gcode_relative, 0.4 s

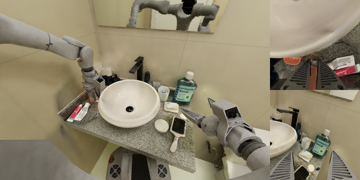R 117 -249 228, 93 3 -36, 15 -94 32, 118. L 331 295 76, 12 7 -99, -86 50 -7, 24. Base. Camera -226 26 594, 78 0 -63, 0 -100 0

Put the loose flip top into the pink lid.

T2 G91 G1 X37.4 Y-20.8 Z1.6 A0.8 B-3.0 C-3.4 S18.6
